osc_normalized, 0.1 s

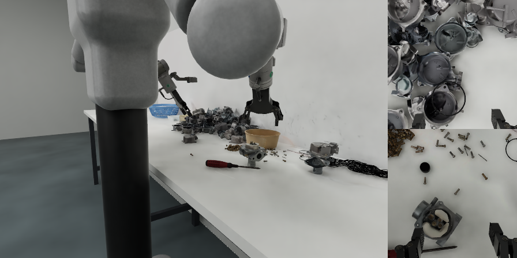R 367 -139 147, 46 35 -82, 62 -78 2, 72. L 406 398 107, 54 -9 -84, -16 -99 0, 72. Camera -156 -636 259, 49 85 -19, 86 -50 0

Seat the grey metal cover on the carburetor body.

[-0.024, 0.007, -0.022, -0.012, 0.019, 0.025, -1.00, -0.006, 0.016, -0.008, 0.004, 0.006, 0.001, -1.00]
